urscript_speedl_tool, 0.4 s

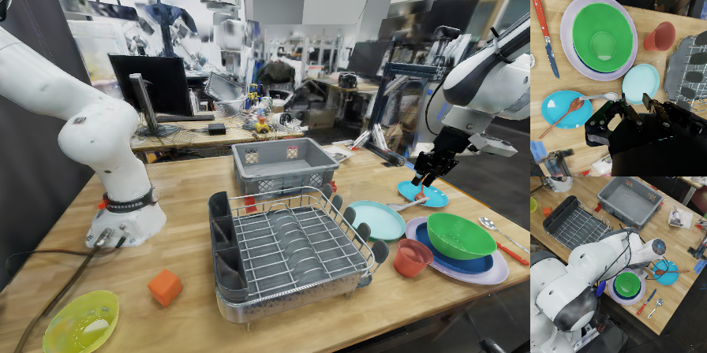R 483 358 535, -24 97 -6, -94 -25 -25, 44. Camera 528, 1 54 84, 100 -2 0

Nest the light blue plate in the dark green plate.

speedl(in_tool([0.000, -0.002, 0.000, 0.00, 0.00, 0.01]), a=5)
rq_move(127)
